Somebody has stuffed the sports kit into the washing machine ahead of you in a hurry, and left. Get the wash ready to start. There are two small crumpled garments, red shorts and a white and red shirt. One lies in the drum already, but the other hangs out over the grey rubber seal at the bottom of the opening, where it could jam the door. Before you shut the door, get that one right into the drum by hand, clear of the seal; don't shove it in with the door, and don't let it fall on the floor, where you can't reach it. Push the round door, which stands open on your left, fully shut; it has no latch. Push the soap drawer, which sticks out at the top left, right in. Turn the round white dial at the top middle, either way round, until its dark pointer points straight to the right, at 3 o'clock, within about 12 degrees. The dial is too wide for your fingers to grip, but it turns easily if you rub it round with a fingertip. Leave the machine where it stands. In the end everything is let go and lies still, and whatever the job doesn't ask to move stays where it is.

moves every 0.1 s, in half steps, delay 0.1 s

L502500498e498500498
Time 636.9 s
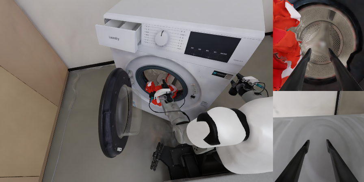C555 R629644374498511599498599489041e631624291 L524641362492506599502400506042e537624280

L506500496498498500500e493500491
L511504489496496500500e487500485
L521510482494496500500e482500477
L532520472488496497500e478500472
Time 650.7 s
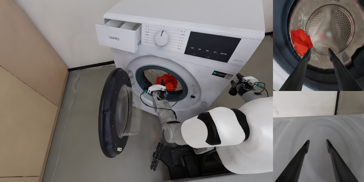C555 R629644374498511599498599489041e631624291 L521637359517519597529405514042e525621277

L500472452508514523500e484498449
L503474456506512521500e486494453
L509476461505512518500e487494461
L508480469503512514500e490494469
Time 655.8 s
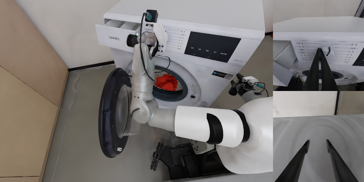C555 R629644374498511599498599489041e631624291 L516557358540511591592500460000e499586289

L519504493
L517506493
L517506493
L517510493
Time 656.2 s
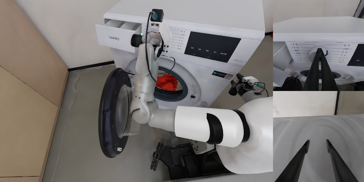C555 R629644374498511599498599489041e631624291 L520557356540511591592500460000e499586288

L517512493
L512502497
L510492501
L501488490
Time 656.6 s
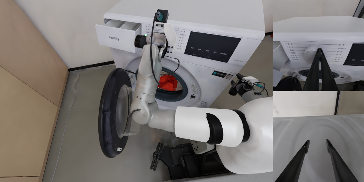C555 R629644374498511599498599489041e631624291 L523557355540513591592500460000e498586287

L492488479
L488492477
L493498487
L488508497
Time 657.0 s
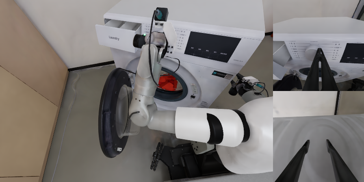C555 R629644374498511599498599489041e631624291 L521555351540512591592500460000e498586286

L484516503
L480520504
L480518502
L482516503
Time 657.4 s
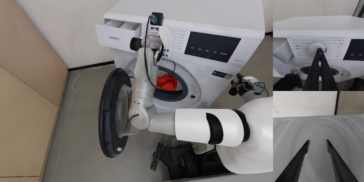C555 R629644374498511599498599489041e631624291 L517558352540512591591500459000e497587284

L484510505
L483506507
L483502507
L485502507
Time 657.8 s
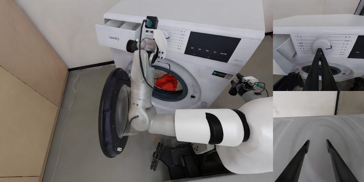C555 R629644374498511599498599489041e631624291 L514560353540513591591500460000e497588283

L487502507
L490500505
L492500505
L492502505
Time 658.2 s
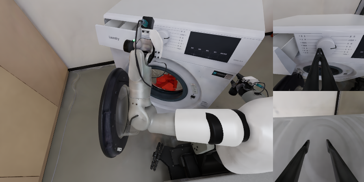C555 R629644374498511599498599489041e631624291 L511560354540513591591500460000e497587284

L492500503
L494500504
L494500504
L494500504
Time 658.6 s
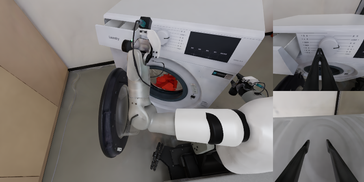C555 R629644374498511599498599489041e631624291 L510560355540513591591500460000e497587284

L494500504
L494502504
L494502504
L494500504
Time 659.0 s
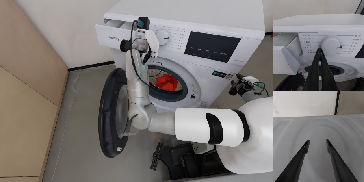C555 R629644374498511599498599489041e631624291 L508561355540513591591500460000e498587285

L496500504
L496500504
L494500504
L494502504
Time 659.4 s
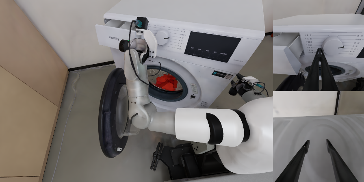C555 R629644374498511599498599489041e631624291 L507560356540513591591500460000e498587285

hold
hold
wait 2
L502494502
L502490502
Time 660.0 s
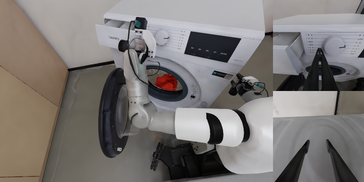C555 R629644374498511599498599489041e631624291 L507560356540513591591500459000e498587286

L505496510
L509504519
L513504517
L513504511
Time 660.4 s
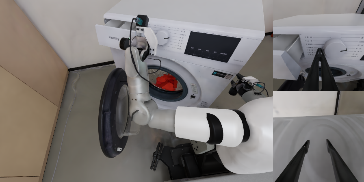C555 R629644374498511599498599489041e631624291 L509561359540513591592500460000e499587288

L510502505
L506502498
L506502496
L504502496
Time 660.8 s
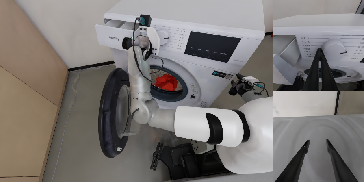C555 R629644374498511599498599489041e631624291 L510561359540512591591500460000e499587289

L504502496
L506502496
L508498497
L512492499
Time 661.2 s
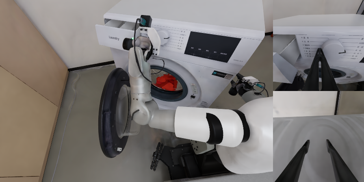C555 R629644374498511599498599489041e631624291 L510561359539512591592500461000e499587288

L504488504
L493490510
L490494503
L494498494
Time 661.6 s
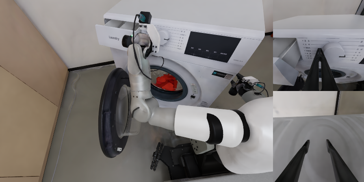C555 R629644374498511599498599489041e631624291 L510559360540512591591500459000e499586289

L493502491
L492504493
L494502494
L494502494
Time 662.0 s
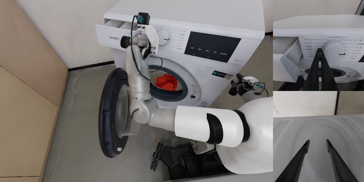C555 R629644374498511599498599489041e631624291 L509559358540513591591500460000e499586288

L494502494
L496502496
L496502496
L496502494
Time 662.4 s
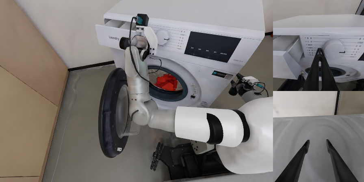C555 R629644374498511599498599489041e631624291 L508559357540513591591500460000e498586287

L494502494
L494502494
L494502494
L496502494
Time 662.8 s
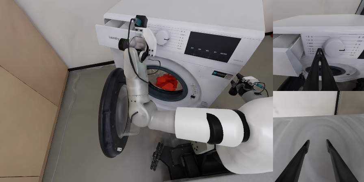C555 R629644374498511599498599489041e631624291 L507560356540513591591500460000e498586286

L496502496
hold
hold
hold
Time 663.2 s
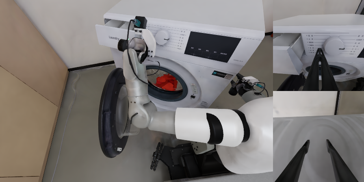C555 R629644374498511599498599489041e631624291 L507560356540513591591500460000e497586285

hold
L489502493498496500500
L479506488498494502500
L477508486496492502500
L477508486496490500500
L477508486496490502500
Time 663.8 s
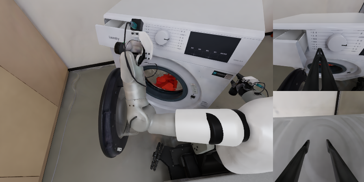C555 R629644374498511599498599489041e631624291 L502561353535514593594500465000e497586282

L479508488498492502500
L477506490498490500500
L475508492496490500500
L474508494496490502500
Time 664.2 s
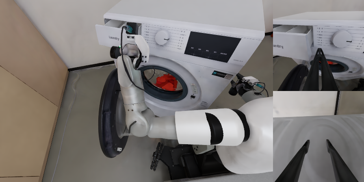C555 R629644374498511599498599489041e631624291 L497562351528516595596499471000e496586279

L472510494496490502500
L472508494496490502500
L472508500496486502500
L471506506496484502500
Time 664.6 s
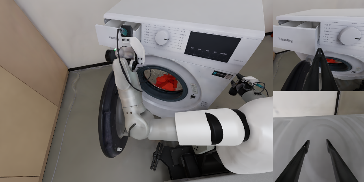C555 R629644374498511599498599489041e631624291 L491564350520519596598500480000e495585277

L475506508496486500500
L479502510496486500500
L481502517496484502500
L486498521496484502500
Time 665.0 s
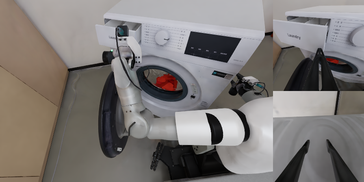C555 R629644374498511599498599489041e631624291 L486565352508523597600500491000e496584279

L490496521496486500500
L496496522500492500500
L500498522
L506498523
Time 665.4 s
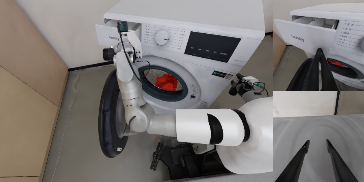C555 R629644374498511599498599489041e631624291 L484565357502524597600500498000e496584283

L512498521
L512498521
L512498523
L509498515
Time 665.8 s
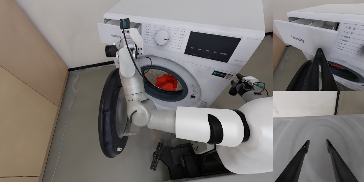C555 R629644374498511599498599489041e631624291 L487565362502524597600500498000e498584287

L507500513
L509500517
L509500515
L509500513
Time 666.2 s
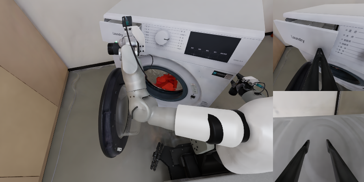C555 R629644374498511599498599489041e631624291 L488565364502524597600500498000e499584290

L509500513
L509500515
L505500510
L505500508
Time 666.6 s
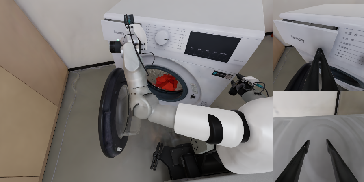C555 R629644374498511599498599489041e631624291 L489565367502524597600500498000e500583292

L505500508
L507500511
L507500511
L505500508
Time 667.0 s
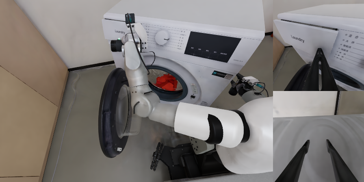C555 R629644374498511599498599489041e631624291 L490565368502524597600500498000e500583294

L505498508
L505498508
L506500506
L504500504
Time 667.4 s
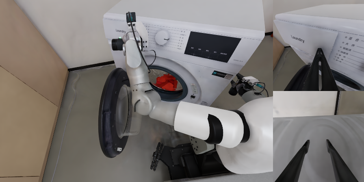C555 R629644374498511599498599489041e631624291 L491565370502524597600500498000e501583295

L504500506
L504500506
L506500504
L502500500
